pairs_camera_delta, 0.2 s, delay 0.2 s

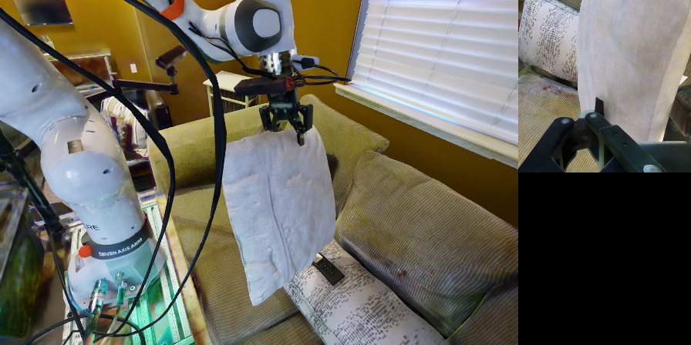R 78 -75 651, 18 89 41, -78 -13 61, 64. Camera 919, 0 -81 -59

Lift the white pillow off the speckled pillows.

position x=-42 y=-30 z=+23 rotation rx=+4.4 ry=-8.0 rz=-3.1 grip=-37
